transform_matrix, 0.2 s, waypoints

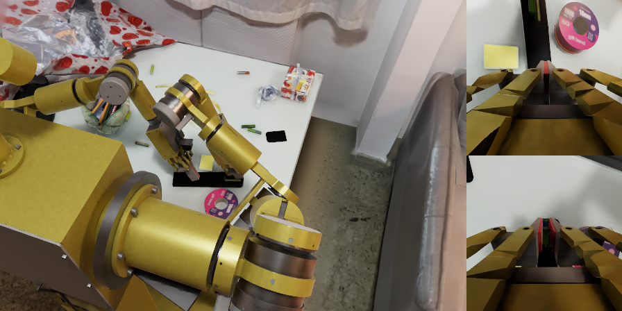R 403 -217 43, 9 -28 -95, -95 -30 0, 9. L 358 -100 34, -12 -48 -87, -95 -18 24, 0. Camera -210 -411 1032, 55 19 -82, 32 -95 0
right matrix: 0.285 -0.955 0.086 0.403 -0.912 -0.297 -0.284 -0.217 0.297 0.002 -0.955 0.043; gripper: 0.009
left matrix: 0.273 -0.954 -0.123 0.358 -0.859 -0.184 -0.477 -0.100 0.433 0.236 -0.870 0.034; gripper: 0.000

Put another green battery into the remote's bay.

right matrix: 0.289 -0.953 0.086 0.401 -0.910 -0.302 -0.284 -0.211 0.297 0.004 -0.955 0.037; gripper: 0.000
left matrix: 0.277 -0.953 -0.125 0.358 -0.864 -0.190 -0.465 -0.098 0.419 0.237 -0.876 0.032
